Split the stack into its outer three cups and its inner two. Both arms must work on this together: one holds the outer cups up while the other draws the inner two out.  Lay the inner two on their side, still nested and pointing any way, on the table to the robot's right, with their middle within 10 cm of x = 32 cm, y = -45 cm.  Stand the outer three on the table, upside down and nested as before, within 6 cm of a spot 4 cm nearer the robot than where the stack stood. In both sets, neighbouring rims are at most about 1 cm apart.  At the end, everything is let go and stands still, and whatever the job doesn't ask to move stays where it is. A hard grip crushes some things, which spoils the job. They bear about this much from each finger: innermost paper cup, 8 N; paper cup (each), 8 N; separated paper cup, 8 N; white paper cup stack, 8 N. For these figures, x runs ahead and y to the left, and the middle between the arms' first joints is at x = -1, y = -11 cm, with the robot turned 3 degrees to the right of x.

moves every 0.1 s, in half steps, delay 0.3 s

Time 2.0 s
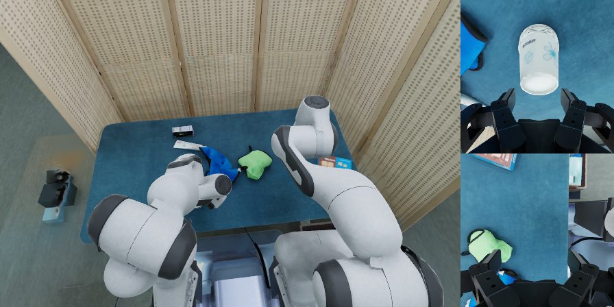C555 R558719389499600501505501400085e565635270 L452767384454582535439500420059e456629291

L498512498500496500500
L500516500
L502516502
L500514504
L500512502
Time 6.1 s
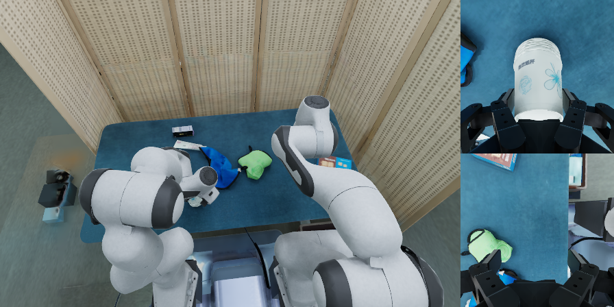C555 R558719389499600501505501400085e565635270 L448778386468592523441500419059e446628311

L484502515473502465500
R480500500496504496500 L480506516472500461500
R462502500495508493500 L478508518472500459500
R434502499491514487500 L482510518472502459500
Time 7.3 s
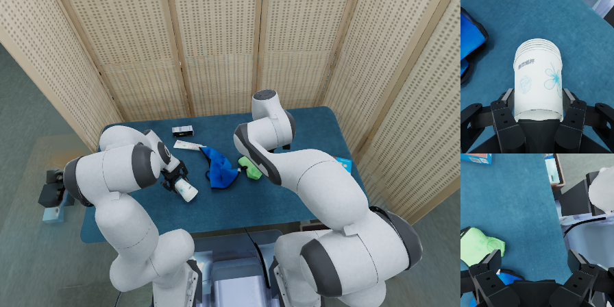C555 R532720388515598487484490402085e559630286 L436781395536590475441501419059e426636332

R424500500487518485500 L487522511477500470500
R422500500490516483500 L487522509477500470500
R423500502489516485500 L487524509477502470500e456580560
R423498502489516485500 L489500509479502472500e467566545
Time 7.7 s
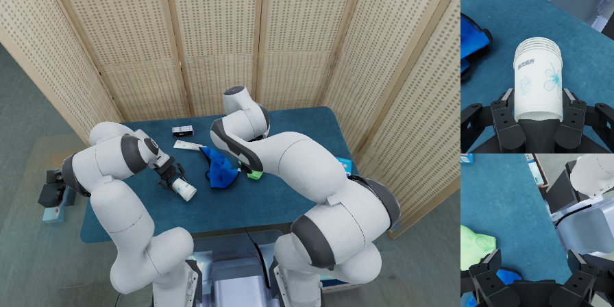C555 R516720388523594476470484406085e555628301 L433785396555573461441501419059e414648345

R425500503487518485500 L495476510478502474500
R421500502487518485500 L510440505478502474500
R421500502489516485500 L520422498479500472500
R425504505490516483500 L545420494480500474500
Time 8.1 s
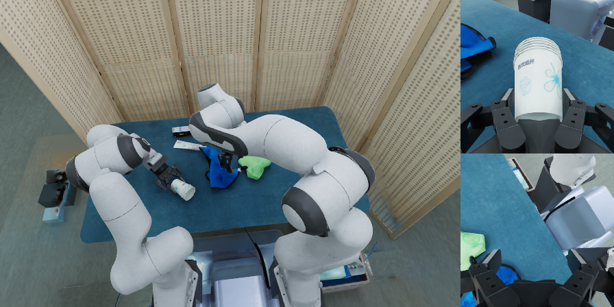C555 R500721387529589466456480412085e551629319 L432787398569552451441501419059e405661354

R429510505490518483500 L557426492480500476500
R438528516487518485500 L572434487480500478500
R445540523489516485500 L574440485482500478500
R462542522491512487500 L578450482482500478500
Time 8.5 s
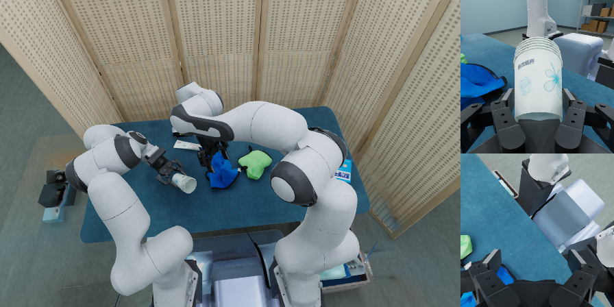C555 R484722387533583454443479421085e545636338 L438771397578530445441502419059e403664355

R470536519493510489500 L582454482482502478500
R484522515497506494500 L582470484480502476500
R489516511496504496500 L580480486478500474500
R496508504 L543496490487500485500
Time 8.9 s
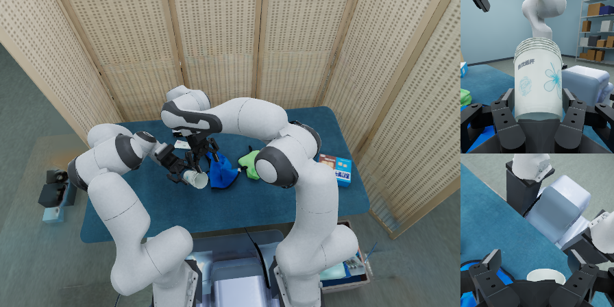C555 R473731390535575445432480429085e537648354 L454759394581509442442502419059e404664356

L508502497
L490496503
L494496497
L501504494
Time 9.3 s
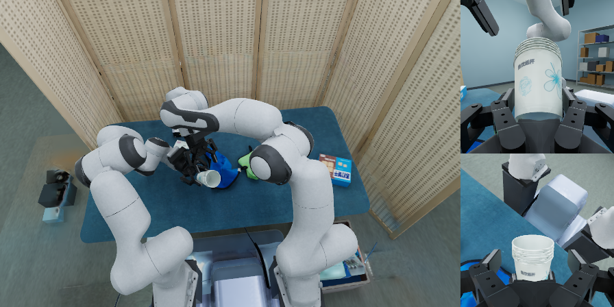C555 R472734392536573442430480432085e534653357 L467756392581491442442502419059e405668359

L500504496
hold
hold
hold
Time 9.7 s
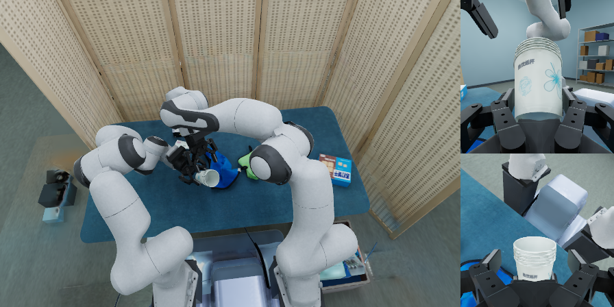C555 R472734392536573442430480432085e534653357 L467755392581492442441501419059e405667359

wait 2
R507516487498500496500
R513530475497500494500
R513532475497500494500
R508524483
R509514487
R510516485
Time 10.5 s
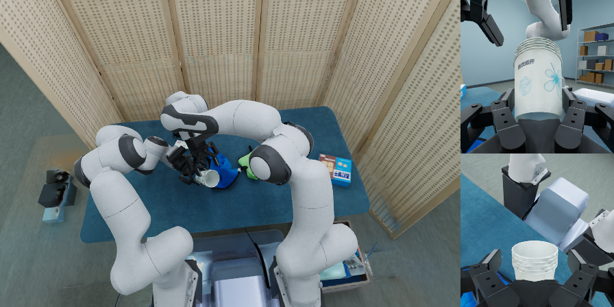C555 R473737389539571441429481432085e534652357 L466755392581492441441501419059e405667359

R507514487
R505512490
R505510490
R503508492
